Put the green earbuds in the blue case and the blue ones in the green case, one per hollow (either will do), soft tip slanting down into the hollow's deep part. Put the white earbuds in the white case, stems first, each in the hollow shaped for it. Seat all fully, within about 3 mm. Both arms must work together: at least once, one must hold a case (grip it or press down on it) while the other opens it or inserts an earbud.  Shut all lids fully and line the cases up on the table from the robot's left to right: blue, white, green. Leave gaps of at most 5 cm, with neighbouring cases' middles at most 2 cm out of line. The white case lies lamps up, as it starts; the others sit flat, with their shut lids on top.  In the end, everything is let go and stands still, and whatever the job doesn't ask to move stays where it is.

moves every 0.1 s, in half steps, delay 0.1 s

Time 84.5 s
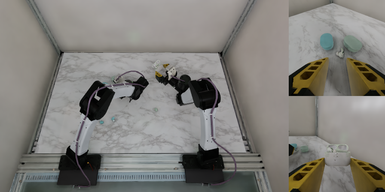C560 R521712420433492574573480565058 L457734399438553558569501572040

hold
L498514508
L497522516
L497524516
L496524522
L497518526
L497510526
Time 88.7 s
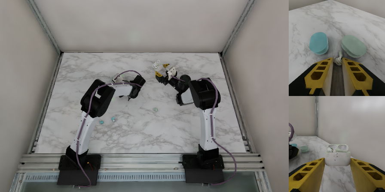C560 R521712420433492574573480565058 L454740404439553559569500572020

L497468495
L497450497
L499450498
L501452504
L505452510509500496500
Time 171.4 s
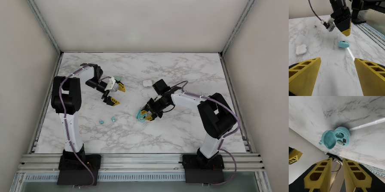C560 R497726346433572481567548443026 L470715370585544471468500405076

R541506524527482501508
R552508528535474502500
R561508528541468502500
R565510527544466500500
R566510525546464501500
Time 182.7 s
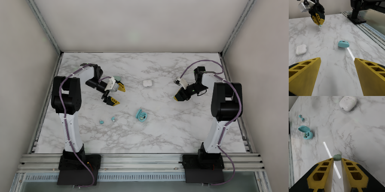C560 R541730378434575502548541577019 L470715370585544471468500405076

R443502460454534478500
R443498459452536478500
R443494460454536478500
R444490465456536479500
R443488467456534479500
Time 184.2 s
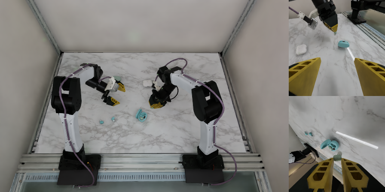C560 R509726359451581468584554507019 L470715370585544471468500405076

R472514475476512491500
R476514476478510491500
R477516479479510492500
R475516478478510491500
R477516479479508492500
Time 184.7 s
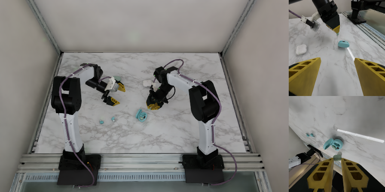C560 R506725357451579464586552497019 L470715370585544471468500405076

R476516481481508492500
R479516479481506492500
R483516480483506493500
R486518483487504494500
R492518485487502494500
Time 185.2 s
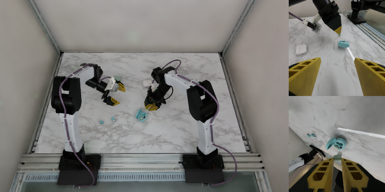C560 R503725356451578461586550490019 L470715370585544471468500405076

R491518487489502495500
R491518487489500495500
R491518487491500495500
R493516488493500496500
R496510493
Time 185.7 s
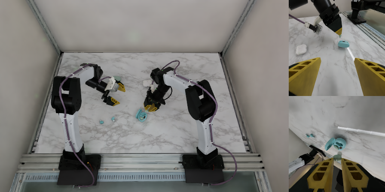C560 R502726355452577459587548489019 L470715370585544471468500405076

R499504496
R501504498
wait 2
R498514499
R494526500502500499500
R491530502
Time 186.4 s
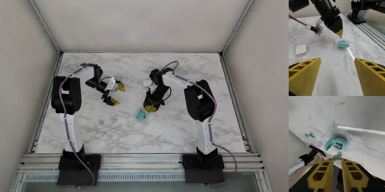C560 R502727354452577458587547487019 L470715370585544471468500405076

R491530504
R491528508506500500500
R493526510508500500500
R493526510508500500500
R495526509506500500500
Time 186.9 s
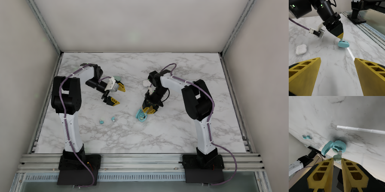C560 R500731353453577457588546487019 L470715370585544471468500405076

R497522510506500500500
R500518508506500500500
R500514508506500500500
R500512508506500500500
R500512508506500500514
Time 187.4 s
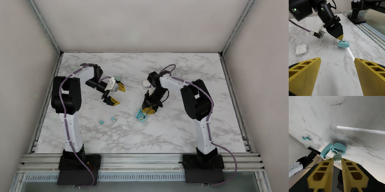C560 R500732354453577457588546486019 L470715370585544471468500405076

R500512508506500500506
R500510506506498500500
R501508504
R501506504
R502504501
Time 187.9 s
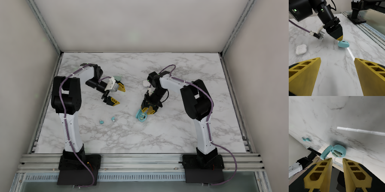C560 R500733354453578458588547487026 L470715370585544471468500405076

hold
R504490499
R505478497
R507466496
R510454495
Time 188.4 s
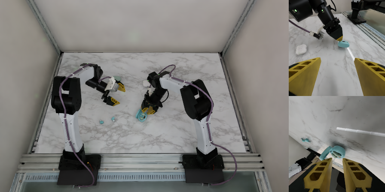C560 R500734355453579459588546488026 L470715370585544471468500405076

R512444493
R512432493
R509434498
R505436504505500506500
R505444506507500506500
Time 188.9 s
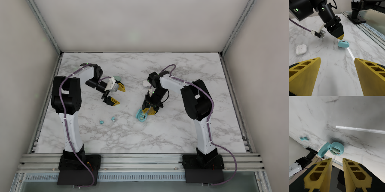C560 R501732353455578457589544487026 L470715370585544471468500405076

R505448506507500506500
R505450506507500506500
R505450506507500506500
R503456505505500506500
R501472504
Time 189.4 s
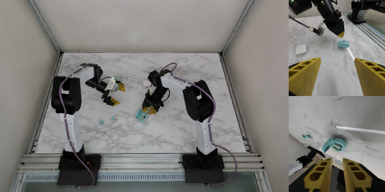C560 R501728353454578458588545488026 L470715370585544471468500405076

R501490502
hold
hold
hold
hold
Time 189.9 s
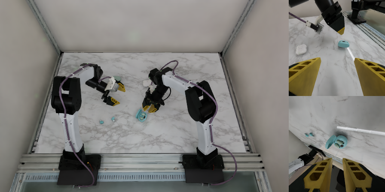C560 R501725353454579459588546489026 L470715370585544471468500405076

hold
hold
hold
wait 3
R498504501505492497540 L478500512500492500500
R496504501509484496540 L458500523500484500500
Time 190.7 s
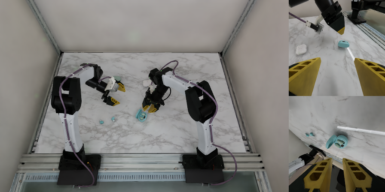C560 R501725353453578459588547488034 L470715370585544471468500405076

R492506500517470492533 L434500533500476500500
R493514496519462485511 L425500536500474500500
R497522489513466483506 L449498525500482500500
R499526483514462481500 L461496520502486501500
R504526485516460480500 L463496519502488501500
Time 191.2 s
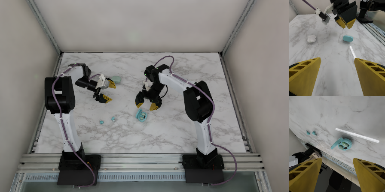C560 R498722356457582462588548504075 L458716376588544483482499402076

R505522489514468481500 L475496514502492501500
R501522488518464482500 L475496514502492501500
R503522490518460480500 L480496511502494501500
R498524493523454478500 L487496509
R498524493526450476500 L492496506
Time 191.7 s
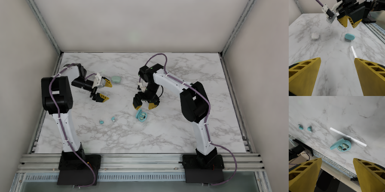C560 R496723356470589464587541529075 L453716378589544489488499401076

R500524492526448476500 L496496505
R502522494526448476500 L499496504
R503522497528448475500 L499496504
R502522499528450475500 L499496504
R502522499528450475500 L499496504
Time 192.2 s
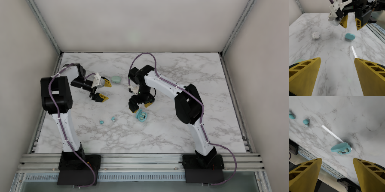C560 R493723355486595473576528559075 L452716378589544489488499401076

R501522502530450475500 L499496504
R503522505528452477500 L499496504
R502520507527456479500 L499496504
R502518509525462480500
R502518509522468481500
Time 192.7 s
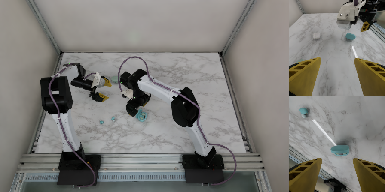C560 R491724354497599484560514579075 L452715378589544489488500401076

R501518511519474485500
R499516510516480488500
R499516510514486489500
R499516510511490491500
R498516508509492492500
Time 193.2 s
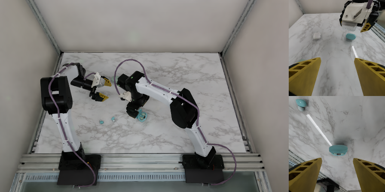C560 R491724354504600491550506587075 L452715379589544490488500401076

R496516507509494492500
R496516507509494492500
R496514507508496494500
R496510505505498497500
R498504508
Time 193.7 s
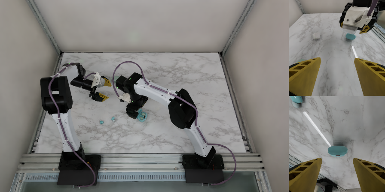C560 R491725354507600493547502588075 L452715379589545489488500401076

R496502505
R497502503
hold
hold
hold
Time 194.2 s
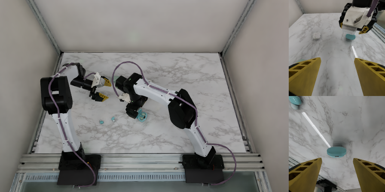C560 R491726355507600496547500588075 L452715378589545489488500401076

hold
R501516498500498500500
R501532496
R502542494
R504546493500496500500
R502538494
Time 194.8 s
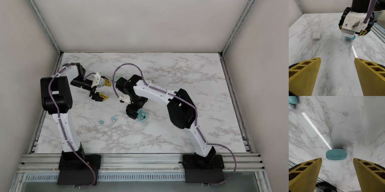C560 R491729355507600496547500588075 L452715378589545489488500401076

R502534494
R501526496499498502495
R501524496500498500495
R504518495500498500494
R504514493498498499495
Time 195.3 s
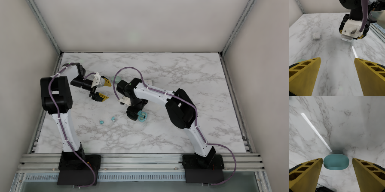C560 R490734356506600497546500589071 L452715378589545489488500401076

R507512492
R507508492
R507508492
R509508490
R507504492
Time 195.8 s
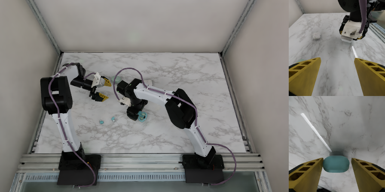C560 R490735356506600497546500589067 L452715378589545489488500401076

R504502493
R501498496500500500495
R501498498500500500495
R498496499500500500494
R498494499500500500494
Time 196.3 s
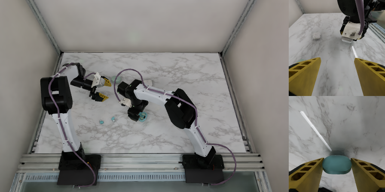C560 R491737355507600496545500589062 L452715378589545489488500401076

R498494499500500500494
R498494499500500500494
R498496499500500500495
R498496499500500500495
R498494501504500507507
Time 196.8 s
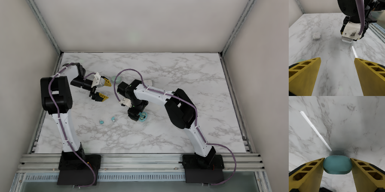C560 R491737355507600496545500589059 L452715378589545489488500401076

R499494502508500515500
R500494500515500527500
R500490500519500537500
R491486508523500548500
R480482519527500558500
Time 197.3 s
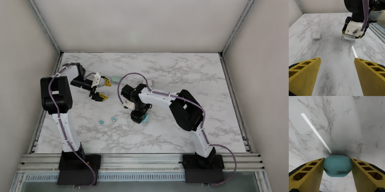C560 R495738351500600500545500589059 L452715378589545489488500401076

R474478526532500563500
R471476529531502565500
R473480530531502565500
R473482530531500565500
R473484530532500563500
